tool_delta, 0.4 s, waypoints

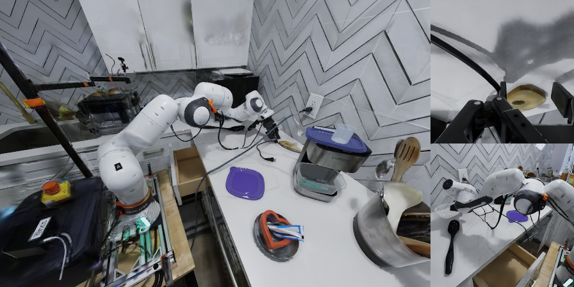R 396 498 743, 52 77 -38, 59 1 81, 55. Camera 515, -1 57 82, 100 2 0

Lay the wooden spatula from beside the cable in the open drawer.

R497483496498500500519
